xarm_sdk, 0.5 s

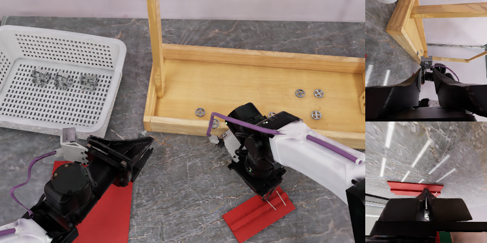R 239 -170 20, 0 -1 -100, 66 -75 0, 0. L 294 85 140, 87 -45 -20, 18 -9 98, 31. Camera -23 -3 841, 47 2 -88, 3 -100 0
right.set_servo_cartesian([238.7, -169.9, 20.5, 179.7, 0.2, 41.3])
right.set_gripper_position(3)
left.set_servo_cartesian([294.5, 85.4, 139.6, 101.6, -0.1, 62.5])
left.set_gripper_position(306)

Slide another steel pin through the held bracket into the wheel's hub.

right.set_servo_cartesian([241.9, -168.2, 41.3, 179.7, 0.2, 40.8])
right.set_gripper_position(0)
left.set_gripper_position(0)
